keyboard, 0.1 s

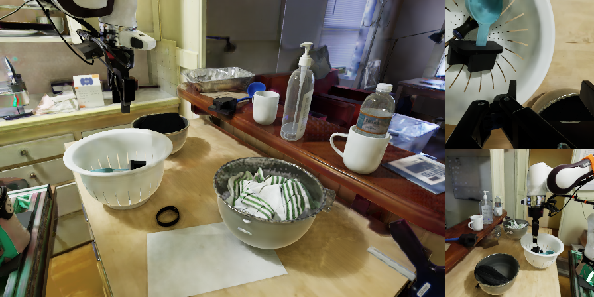R -283 234 703, -12 99 4, -62 -11 78, 71. Camera 469, 2 45 89, 100 -4 0

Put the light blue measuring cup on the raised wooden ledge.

> d4 f2 s5 q4 j1 x10
